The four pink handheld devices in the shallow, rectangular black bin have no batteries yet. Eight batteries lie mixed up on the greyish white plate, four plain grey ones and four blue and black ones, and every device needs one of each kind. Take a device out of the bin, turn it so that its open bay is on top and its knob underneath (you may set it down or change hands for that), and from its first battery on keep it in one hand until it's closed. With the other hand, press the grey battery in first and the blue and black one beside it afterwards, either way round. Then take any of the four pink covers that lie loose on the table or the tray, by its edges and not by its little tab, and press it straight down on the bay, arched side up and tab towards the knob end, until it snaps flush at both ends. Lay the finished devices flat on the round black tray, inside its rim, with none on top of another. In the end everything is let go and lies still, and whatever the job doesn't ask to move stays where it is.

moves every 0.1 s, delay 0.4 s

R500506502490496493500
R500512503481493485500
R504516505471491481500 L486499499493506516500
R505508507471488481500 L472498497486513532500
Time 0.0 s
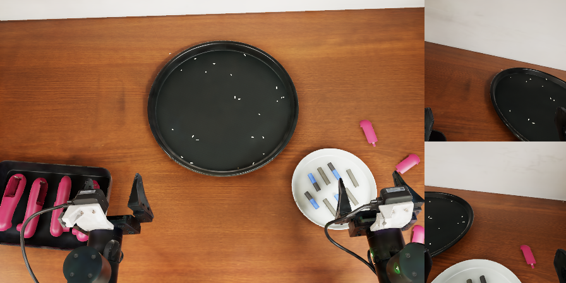C568 R565687307489512599599491512095 L449686308502514599597477501095

R508510509469487483481 L443497495476510536500
R507514510468486485481 L431491495472510535500
R506512511472485488473 L426499494468511530483
R505510512476486490482 L424506494466512528483
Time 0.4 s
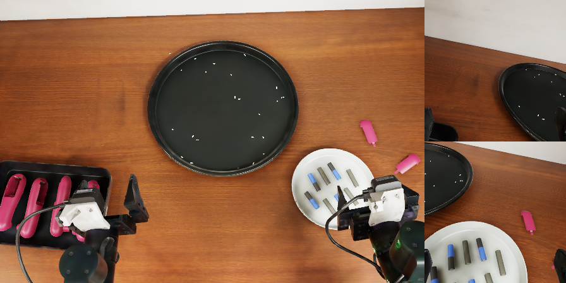C568 R568699307489550586596484521095 L439692307493527596599487511095

R504507511482488493472 L434514496470514525475
R503505511486490495481 L443523498472514523482
R503509507488492497473 L458525498477511518474
R503514504489494498481 L466522499482509514482
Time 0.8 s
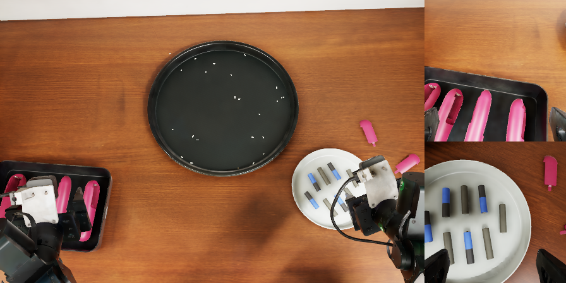C568 R570710307488584553591487540059 L413697302486564576599510510079

R503511506493496499490 L475512501490506511492
R502505509497498499500 L481506503496504510500
R503496513 L486498504500502508500
R503492514503499499500 L491497503500501504500
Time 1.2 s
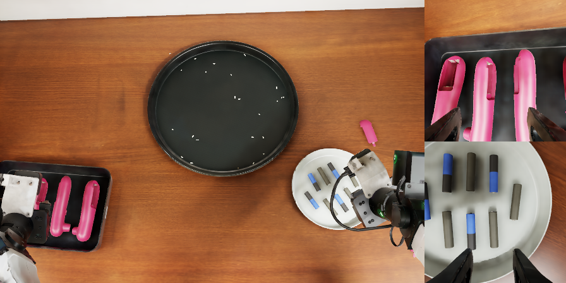C568 R570717306487593533587495550023 L401710300486582556597522492044

R503489515505499499500 L495498501
R502489514505499499500 L495497502
R503490514505499499500 L495496502
R503490513505499499500 L496496502
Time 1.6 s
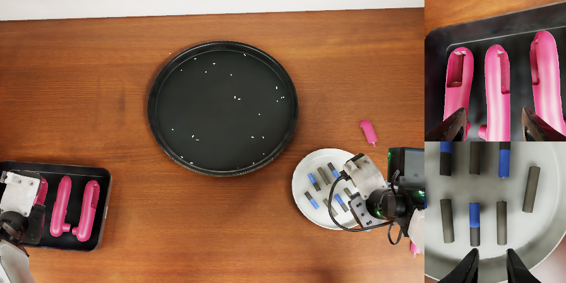C568 R570721305486595526586499551022 L397712301482583553595529488044

R502492510504499499500 L496495502
R501495506 L496495502
R501497503 L496495502
R500498502 L496496502
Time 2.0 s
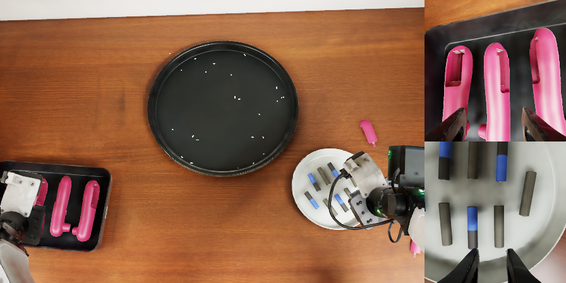C568 R571720307486595529586497551022 L397713300482583553595528487044

L498498501
hold
hold
hold
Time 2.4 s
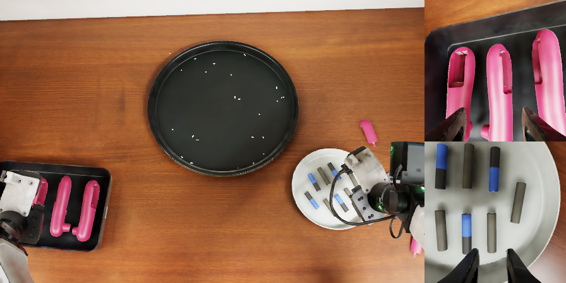C568 R571719308486594530585496552022 L397712301481583553595529487044

R501504499498500499500
R503507498496500499500
R503511497495500499500
R502513496495500499500
R502516496494500499500 L502521500499500499500
R501519496493500500500 L505543499497500497500
R500521496493500500500 L506554496496499495500
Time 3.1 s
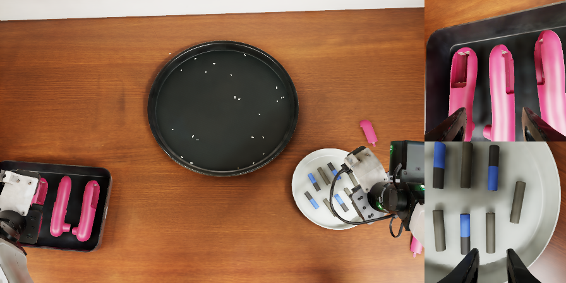C568 R571720308487595528585497552022 L396711301481583553595530487044

R500519497494500500500 L508554491495499494500
R500516496495500500500 L503537494497499497500
R500515496495500500500 L502528494497499498500
R500510497497500500500 L503520495498499499500
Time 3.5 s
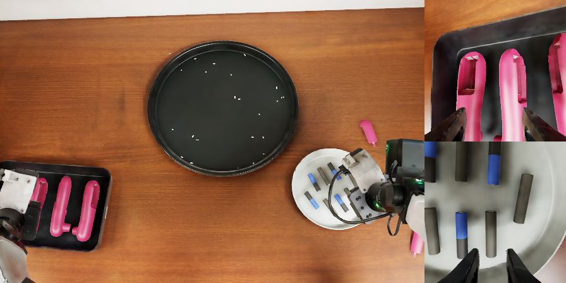C568 R572725308487597522585499552022 L394719303480582554594531488044

R500507497 L503514496
R499504497 L505510495498500499500
R499504497 L505507496
R499504496 L505506496
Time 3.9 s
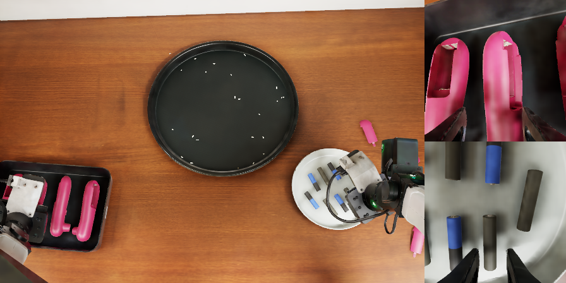C568 R572729308487597518586501552022 L392726304479581554594531489044

R500504496 L505506496
R500503496 L505506496
R499503497 L505506496
R499502497 L505506496499500500475
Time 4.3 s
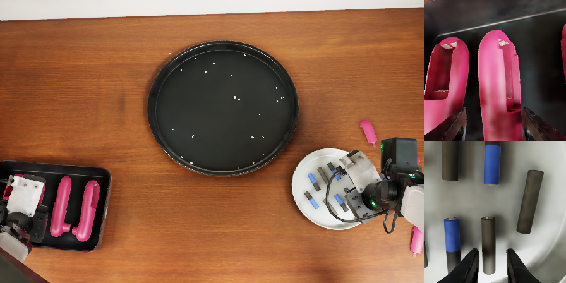C568 R572730308487597519586501552022 L392727304479582554594531489044

R500502497 L505506496499500500475
R500502497 L505506496498500499488
R500502497 L505505496498500499490
R499502497 L505505496498500499490
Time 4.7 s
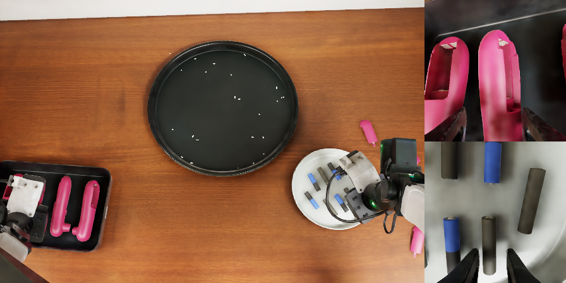C568 R572730308487598518586501552022 L392727304479581554594531489031

R499502497 L505505496498500499490
R500502497 L505505496
R500502497 L504505496
R500501498 L504504496
L503504497
